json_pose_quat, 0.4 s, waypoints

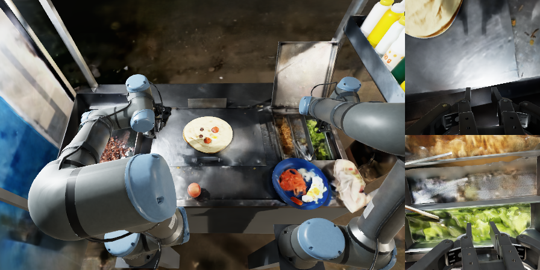R 541 -525 248, 0 0 -100, 100 -4 0, 27. L 440 281 357, 0 0 -100, -98 20 0, 31. Camera -114 38 1181, 55 3 -83, 2 -100 -2
{"right": {"position": [0.541, -0.525, 0.248], "rotation": [0.001, -0.720, -0.694, 0.001], "gripper": 0.027}, "left": {"position": [0.440, 0.281, 0.357], "rotation": [0.001, -0.631, 0.776, -0.002], "gripper": 0.031}}

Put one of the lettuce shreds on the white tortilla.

{"right": {"position": [0.599, -0.393, 0.255], "rotation": [0.000, -0.720, -0.694, 0.001], "gripper": 0.022}, "left": {"position": [0.440, 0.281, 0.356], "rotation": [0.001, -0.630, 0.777, -0.003]}}
